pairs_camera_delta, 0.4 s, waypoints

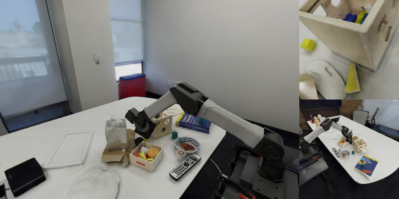R -35 219 938, 16 31 94, 86 42 -29, 47. Camera 602, -2 -93 -36

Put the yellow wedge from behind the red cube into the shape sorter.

position x=+15 y=+19 z=+62 rotation rx=+0.4 ry=+0.5 rz=-0.6 grip=-1
